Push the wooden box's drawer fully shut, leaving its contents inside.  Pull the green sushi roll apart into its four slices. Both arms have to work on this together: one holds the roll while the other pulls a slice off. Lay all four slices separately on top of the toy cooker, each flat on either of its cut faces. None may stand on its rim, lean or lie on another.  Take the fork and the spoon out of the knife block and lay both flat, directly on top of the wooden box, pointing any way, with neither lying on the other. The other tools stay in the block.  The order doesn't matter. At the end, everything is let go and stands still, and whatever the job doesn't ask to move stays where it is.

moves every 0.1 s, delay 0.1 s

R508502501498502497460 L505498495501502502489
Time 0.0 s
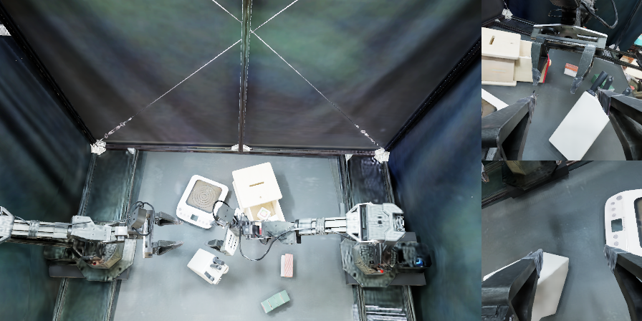C564 R472779316417555508526524594065 L456764312598517506511469406065

R517505501496505493460 L509496490501505504489
R532506498495510487460 L520489479502510507494
R527498498498508491474 L518488483502508505500
R535499495500509488486 L522486478504510507500
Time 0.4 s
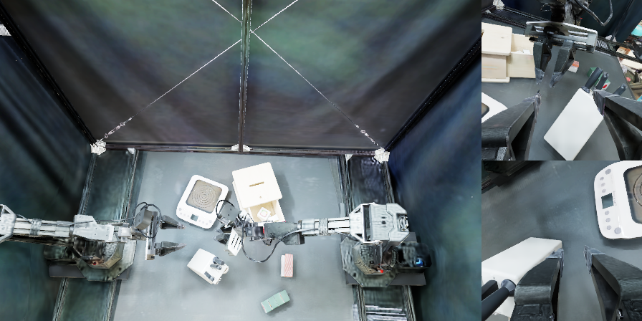C564 R479784316425565511537527589016 L459764309597523501508470405054

R551507491502517484500 L530482468505512511500
R566513486504525481500 L539478458507514514500
R573517484510528483500 L542479454508512515500
R577520487515531486500 L541482456509509515500
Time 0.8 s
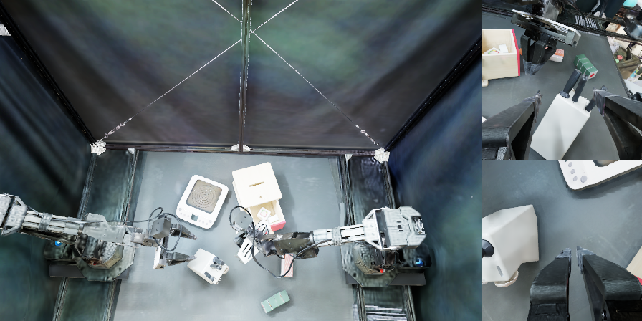C564 R498789312446579528563517576004 L469760298591539489499476403054

R550511494512520492500 L529485471507504509500
R544510499514518497500 L530488470510501506500
R550514503516524499500 L538490466511499507500
R548515505518526502500 L542498459513497507500
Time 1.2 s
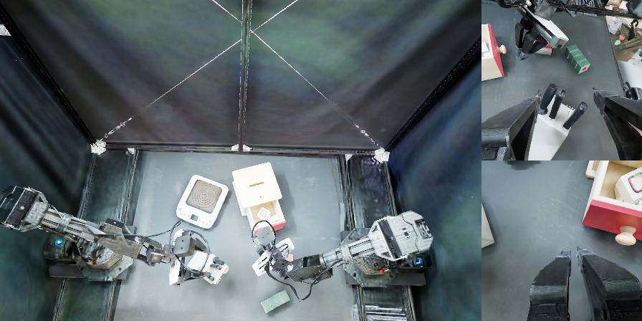C564 R518795309465578553584501554004 L480759286583554491499484401054

R536513508519524505500 L541503458512494506500
R517508521515516504500 L539507463512491503500
R503505529510509503500 L537512465511488501500
R495502533505504501500 L535516468510487498500
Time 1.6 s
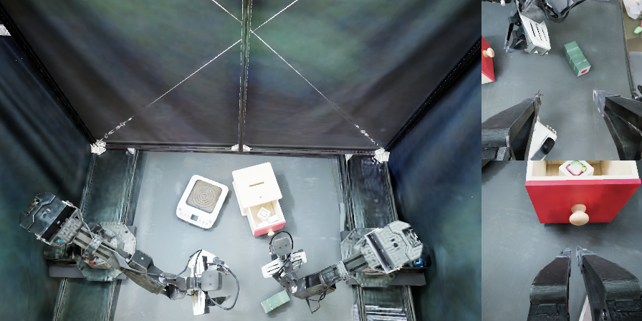C564 R529799312478565573595498531004 L494766272577563506509499400054

R494501534503503500500 L534519470509486496500
R492501537 L532524475506485493500
R490501540 L531530479505484491500
R489500544 L528533486502486489500
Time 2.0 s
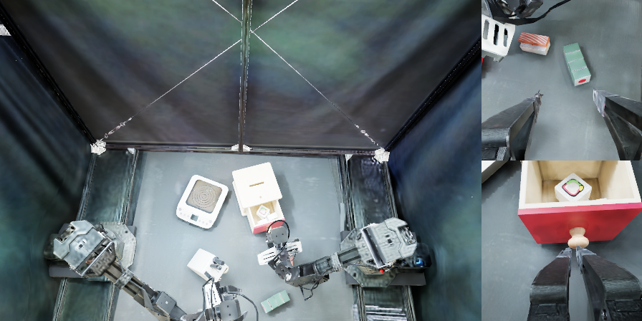C564 R526799323479563574596499528004 L505780262575560527527509404054

R488499546 L527533491500488488500
R488498539 L523527496499492488500
R489497532 L520519498498494489500
R491497524 L516507498498496491500
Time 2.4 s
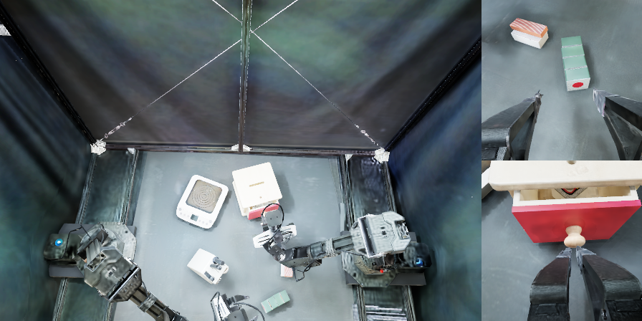C564 R523800336480564575596498527004 L512798260576553538541506409054

R492497520 L513500498498497492500
R494497514 L509490499498498493500
R495497509 L507483499499499495500
R496497505 L506480499499499496500
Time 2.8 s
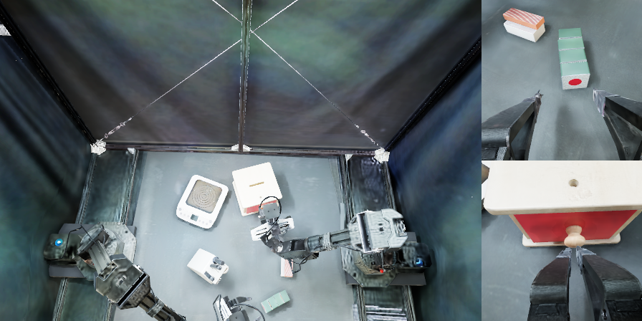C564 R522800341480564574596498528004 L515804260577550540544503410054

R496497504 L506480499499499496500
R497497504 L505480499499500496500
R497497504 L505481499499500496500
R498497503 L505482499499500496500
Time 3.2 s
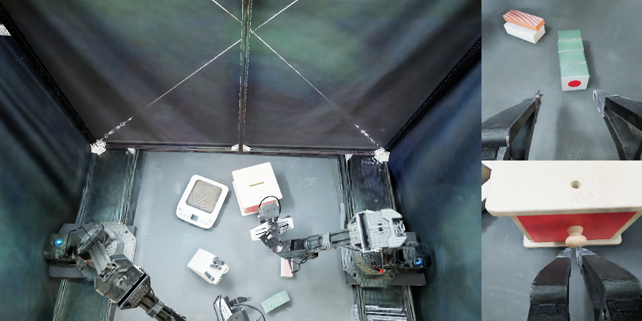C564 R521800341480563575596498528004 L515804260578549540544503410054

R499497503 L504484499499500497500
R499498502 L502488499
R500499502 L501493500
R500499502 L501497500
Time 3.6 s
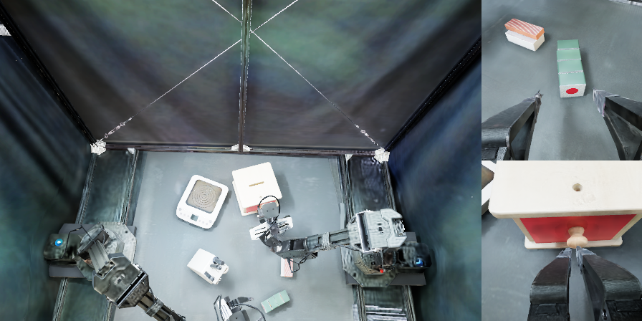C564 R521800342480563575596498528004 L516800259579547540544501410054

R501499502
R501499502
hold
R502496494500500500540
R505492486500500500540
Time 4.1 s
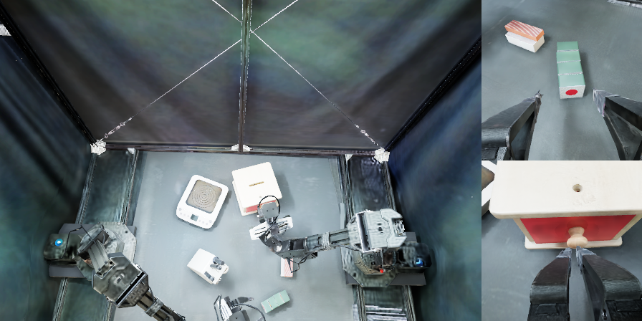C564 R521800342480563575596498528010 L516800259579547539544501410054

R506489478498494498537
R505486471496488497518
R505491465492478494507
R506495462489470492500
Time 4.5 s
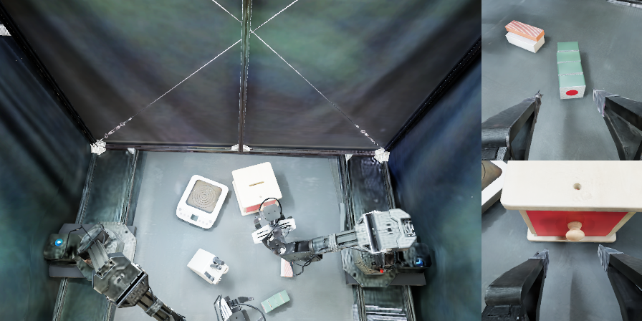C564 R522795337476565573593494535052 L516800260579547540544501410054

R506499456487465493500
R507501452486465495500
R507503448486464498500
R508504446486464500500
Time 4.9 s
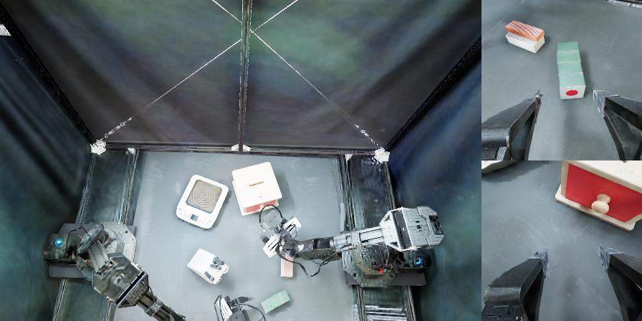C564 R523794323457576549570494571053 L516800260579547540544501410054

R509505443488464502500
R509505441488465505500
R510506438490464507500
R511506437491465509500
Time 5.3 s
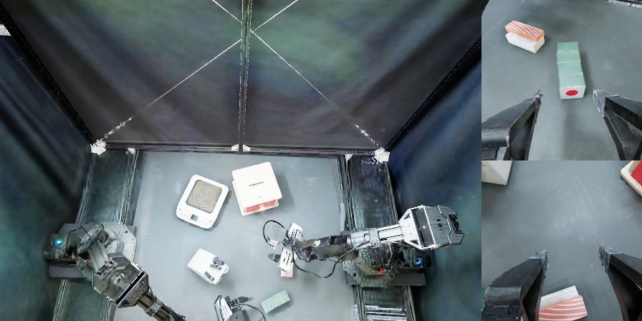C564 R525795306441579516532505594053 L516800260579547539544501410054

R513506435493465512500
R515506433496464514500
R515505437498469516500
R515505442498474516500
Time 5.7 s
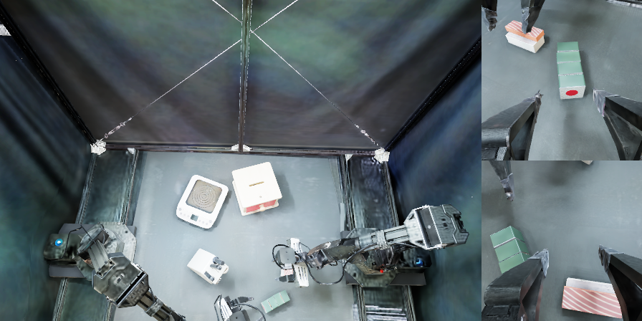C564 R529796286430570484486509599053 L516800260579547539544501410054

R515507453499480513500
R514506461501484511500
R512506472501489508500
R511505479500492505500
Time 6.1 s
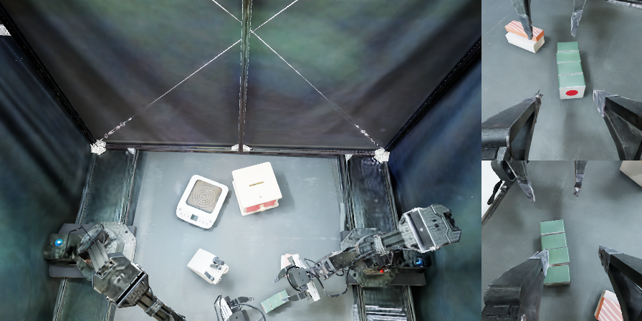C564 R532796271425558467460501592053 L516800260579547539544501410054

R509505488499496502500
R507505493
R507506495
R507506496
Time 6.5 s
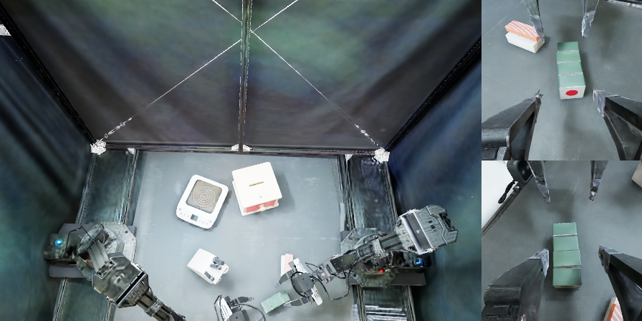C564 R533796268425555464456499590053 L516800260579547539544501410054

R507505496
R507505496
R504503497
R503502498
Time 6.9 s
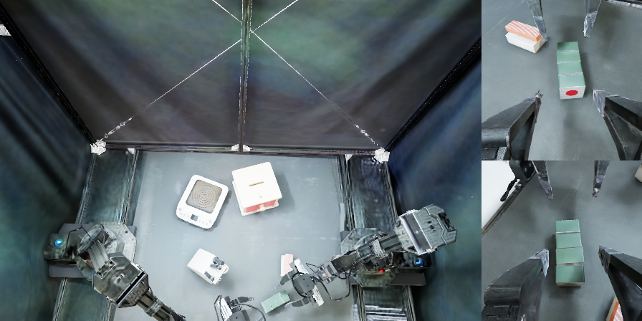C564 R534797267425555463456500590053 L516800260579547539544501410054

R501501499
hold
hold
hold
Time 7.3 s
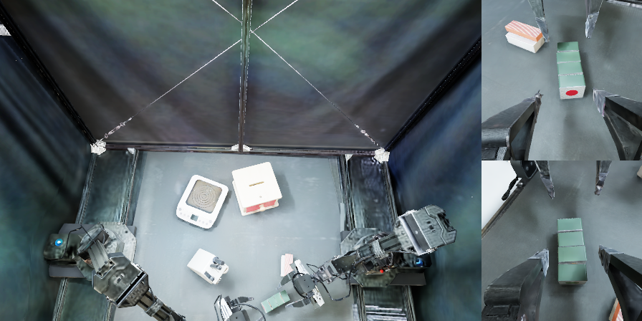C564 R535797267425555463455500590053 L516800260579547539544501410054

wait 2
R495507498 L506508500
R491514495 L512516501
R485518493500499501500 L518527504
R481518491 L521534507
R481514492 L518530508
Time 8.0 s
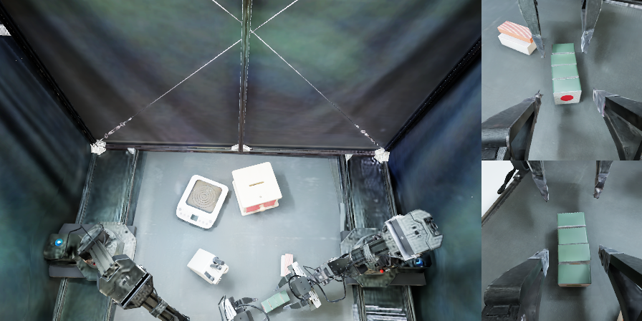C564 R533804265426556462455500589053 L521803259580546539544501410054

R483510493 L515524508
R488503495 L508517504
R492499497 L503512502
R495497498 L500510501
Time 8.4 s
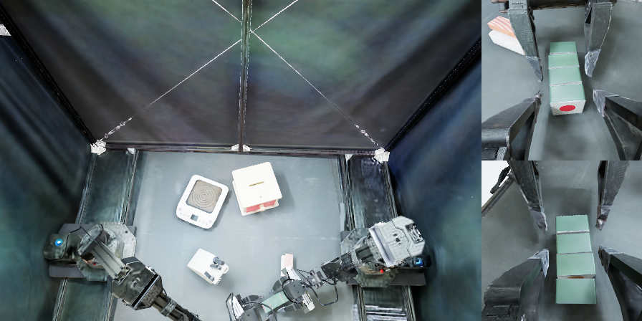C564 R529808264426556462455500589053 L525808261579546539544501410054

R495496498 L499510500
R496496499 L499510500
R496496499 L500509501
R496497499 L499507501
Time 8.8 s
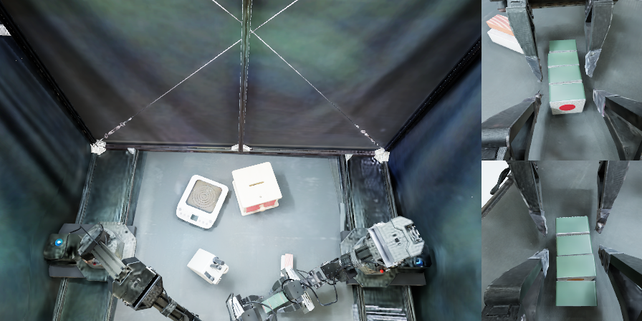C564 R529808263426556462455500589053 L525809261579547539544501410054

R497498500 L500504500
R499498500 L500502501
hold
hold
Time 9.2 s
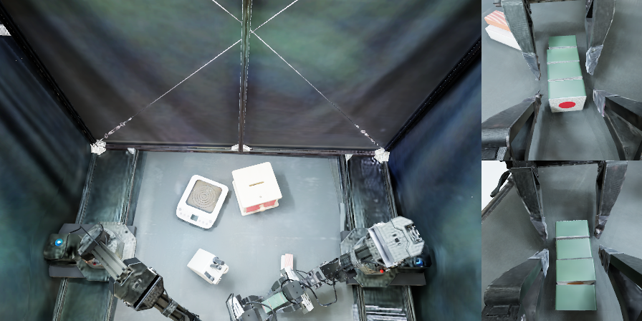C564 R528807263426555462455500589053 L525810261579547539544501410054

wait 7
R500500500500500500471 L499500500500500500470
R500500500500500500471 L499500499500500500470
R500500500500500500482 L500500500500500500483
R500501500500500499488 L500500499500500500489
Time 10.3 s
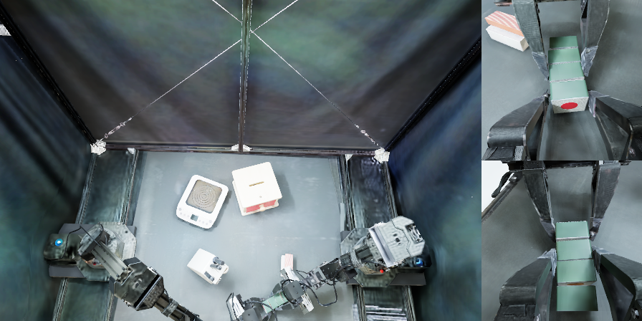C564 R528807263426555462454500589036 L525810262579547539544501410037

R500501500500500499489 L500500499500500500489
R500500500500500500489 L500500499500500500489
L494496496
L488492494
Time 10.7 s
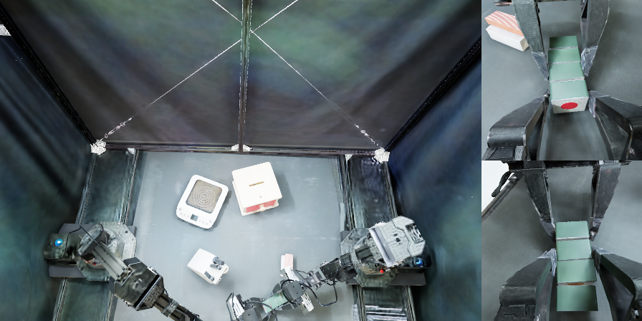C564 R528807263426555462454500589036 L525810262579547539544501410037

L484482492500499504490
L481473487499499507490
R503503498 L483468497500498516490
R503503499 L488467510500496523490
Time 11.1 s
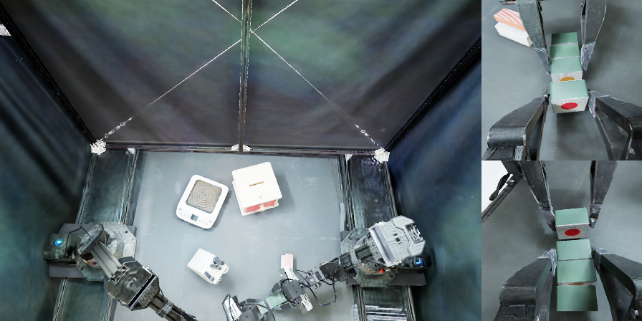C564 R527806263425554462455499589036 L520807261574553542545506411037

R502503500 L493464530499494528490
R502503500 L495462547498493530490
R502503500 L493463562496494531490
R502502501 L490464569494496531490
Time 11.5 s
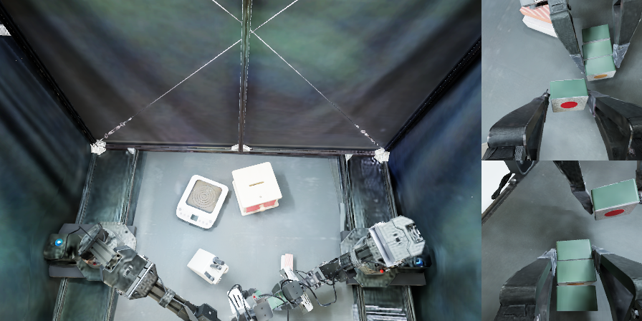C564 R527807263425555462454499589036 L516799272547574547542528414037

R501501501 L484470571491496528490
L479474572489495525490
L473479569487494521490
L470483567487494519490
